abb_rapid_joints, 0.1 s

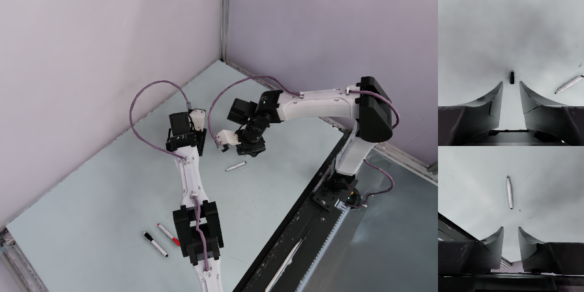R joints 21 98 72 -53 -9 -37, 298 -186 92, 12 21 -97, 86 -51 0, 35. L joints -36 150 137 -42 16 22, 477 -82 51, 29 -55 -78, -89 -46 -1, 37. Camera 110 202 834, 33 -38 -86, -76 -65 0
T_ROB_R: MoveAbsJ [21.4,98.4,71.7,-52.6,-8.8,-37.5], vmax, fine, tool0;
T_ROB_R: g_MoveTo 35.2;
T_ROB_L: MoveAbsJ [-35.8,150.0,136.5,-41.7,16.2,22.1], vmax, fine, tool0;
T_ROB_L: g_MoveTo 36.9;

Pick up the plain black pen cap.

T_ROB_R: g_MoveTo 35.5;
T_ROB_L: MoveAbsJ [-35.9,150.3,134.0,-38.8,16.1,21.9], vmax, fine, tool0;
T_ROB_L: g_MoveTo 37.7;
